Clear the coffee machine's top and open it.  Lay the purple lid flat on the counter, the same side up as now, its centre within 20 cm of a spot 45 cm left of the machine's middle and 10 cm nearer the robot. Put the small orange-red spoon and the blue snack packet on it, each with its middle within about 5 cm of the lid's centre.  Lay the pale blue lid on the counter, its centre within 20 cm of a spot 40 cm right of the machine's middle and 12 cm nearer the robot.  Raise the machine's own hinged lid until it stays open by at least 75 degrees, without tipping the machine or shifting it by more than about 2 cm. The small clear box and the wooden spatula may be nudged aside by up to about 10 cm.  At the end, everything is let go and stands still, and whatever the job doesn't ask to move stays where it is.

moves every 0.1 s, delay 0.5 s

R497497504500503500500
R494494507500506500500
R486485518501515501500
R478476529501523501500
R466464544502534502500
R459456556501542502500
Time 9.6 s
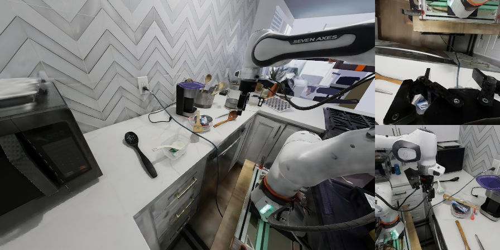C532 R574569393502599490444493417087e639502299

R453452565501547502500
R450451571501550501500
R448453575500552501495
R447455576500552502495
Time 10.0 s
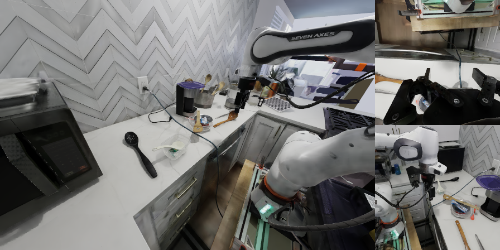C532 R573567395500600490437493423087e638501301

R446459578500552502487
R445463580501552502492
R446470578501550502482
R446476576501547502489
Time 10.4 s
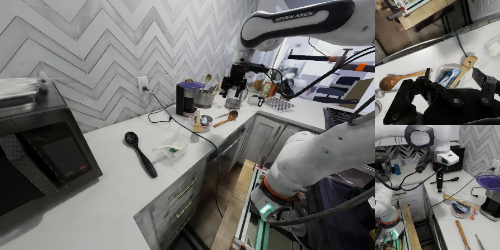C532 R559553411493600495408492462087e624494311

R451482569500542503482
R456485563500537503491
R464487553500531503487
R470487544500526503495
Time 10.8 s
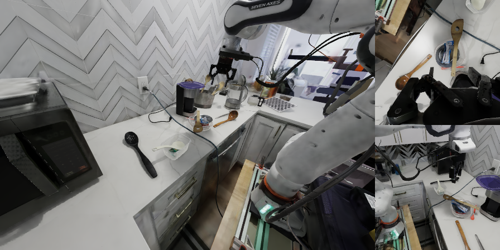C532 R545542431490599501401490513073e609491325

R478488532500519502494
R484489522499514502500
R491491513499508501500
R495492506498505501500
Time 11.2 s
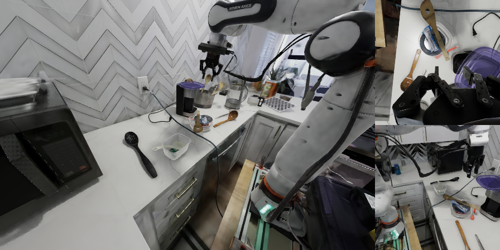C532 R532538448490599507415488551054e597492340

R498493503498503501500
R499493501498503501500
R500494500498502501500
R500495500
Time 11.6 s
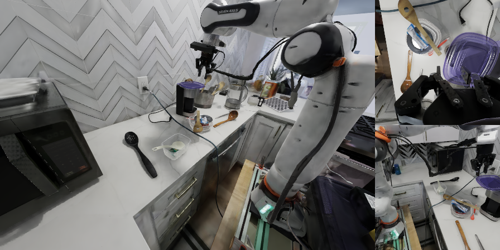C532 R526537458490599510425486565048e590495349

R499496500
R499497501
R498499501
hold
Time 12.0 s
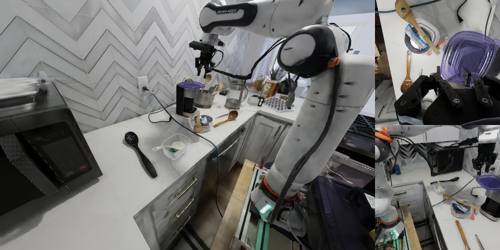C532 R525536459490599511426486566048e589496350

hold
hold
hold
hold
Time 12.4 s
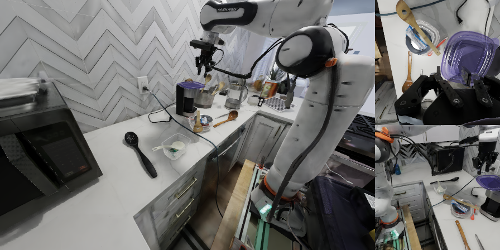C532 R525535459490599509427486567048e589496351

hold
hold
hold
hold
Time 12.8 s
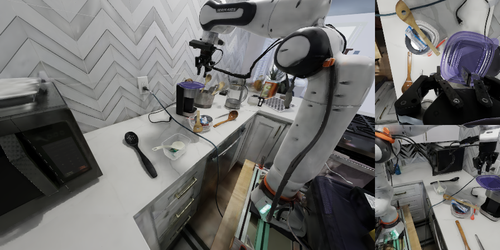C532 R524535459490599509428486568048e588496352

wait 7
R500505498500503500500
R499510498500505500500
R498521497500510500500
R496530497501513500500
R494535498502514500500
R494536498502513499500
R496532498503510499500
R498528499503507499500
R500523500504504499500
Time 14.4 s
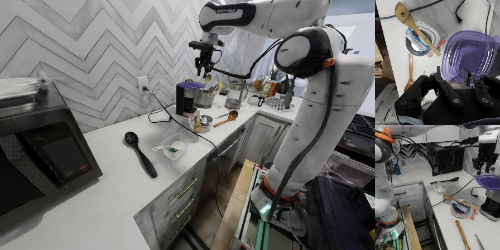C532 R524538459490599508432487572048e588496352

R501519500504502498500
R501514500504501498500
R501510500504500498500
R501507501504500499500
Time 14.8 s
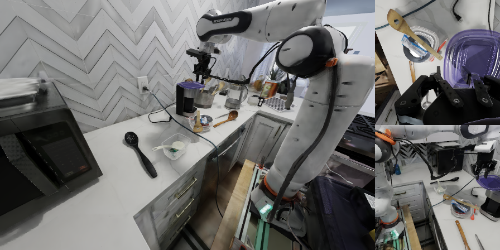C532 R522547459491599508441488580048e588496351

R501505501504500499500
R501503501504500499500
R501503501504500499500
R501503501504500499500
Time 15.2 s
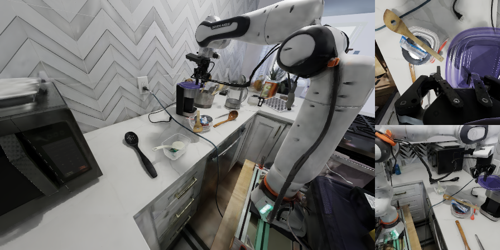C532 R522552459491599508443488582048e589496350

R501503501504500499500
R501503500503500498500
R501502499
hold
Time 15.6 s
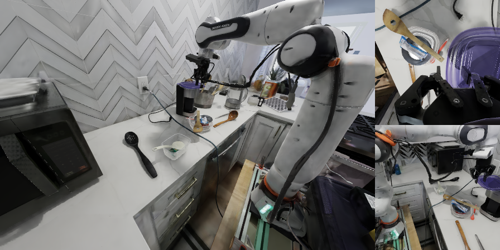C532 R522553459491599508444488582048e589496350

hold
R501500502
R501500502
hold
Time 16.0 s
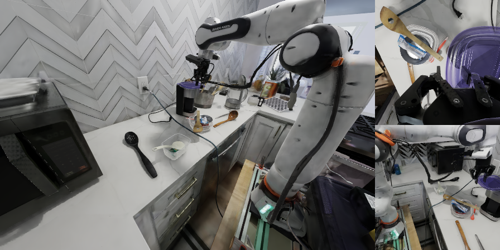C532 R522553459491599510443487581048e589495349

hold
hold
hold
hold
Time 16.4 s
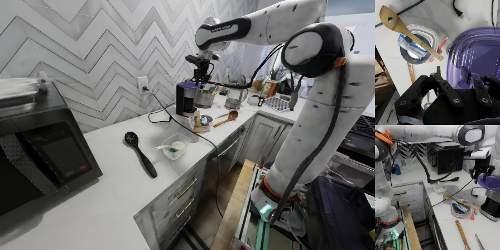C532 R522553459492599511443486581048e590495348

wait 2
R499500501500499500460
R499500501500499500460
R499500501500499500460
R499500501500499500464
R499500501500500500473
R499500501500500500479
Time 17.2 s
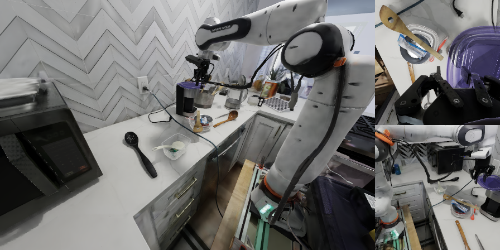C532 R522553459492599511443486581048e590495348

R499500501500500500479
R499500501500500500480
hold
hold
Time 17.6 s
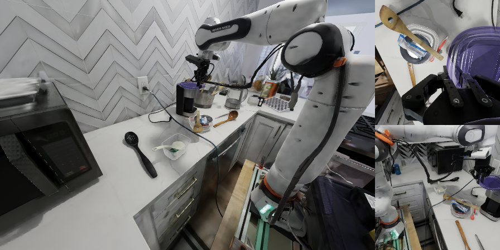C532 R522553459492599511443486581021e590495348

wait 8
R501495500
R501490500
R499480491
R497473481499499500490
R482478461499498500490
R469484445498497500490
R457494432498497499490
R452503425498497499490
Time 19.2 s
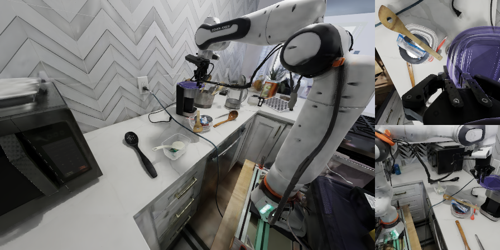C532 R522552459492599512443485581020e589495348

R453511425
R455516427499499498490
R456519431500499499490
R455522435
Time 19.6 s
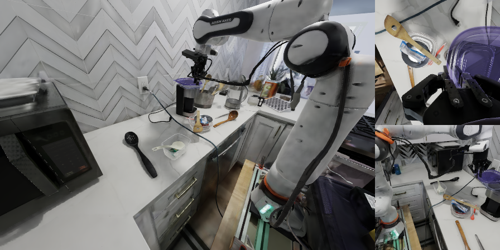C532 R516547454491599512441484579020e589495347

R454525437502500500490
R453526439
R453531441502500500490
R452535445
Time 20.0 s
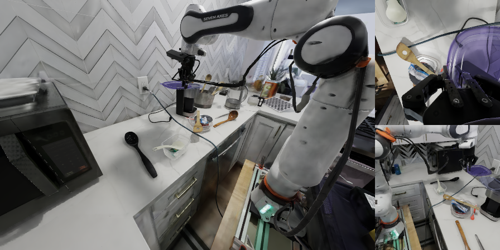C532 R498549434491599510437487577020e588494342

R456548454501500500490
R461559463
R474572480
R486581494
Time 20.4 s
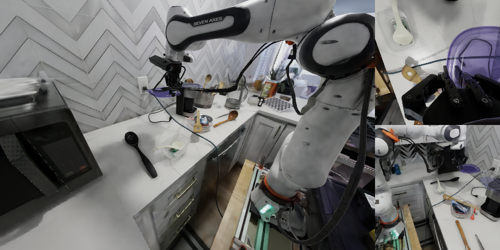C532 R481555414491599509435487575020e586494339

R497582505
R504580509
R508571509
R509563507
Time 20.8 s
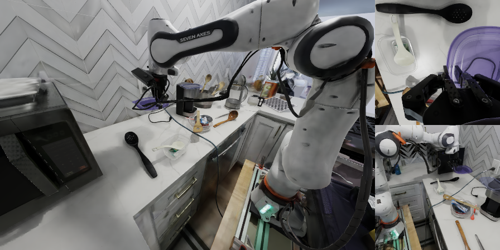C532 R464570397490599510434486574020e579496340

R509552504
R509543502
R508533501
R508526500
